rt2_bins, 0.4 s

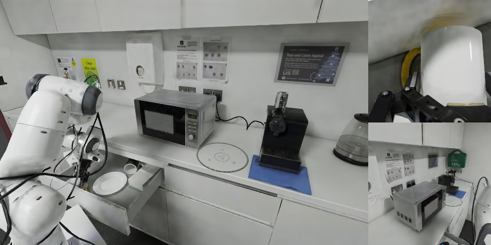R 211 437 -156, -49 2 -87, 5 100 0, 87. Camera 38 -539 580, 67 61 -42, 67 -74 -1

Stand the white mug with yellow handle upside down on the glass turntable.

0 128 128 128 128 128 128 0
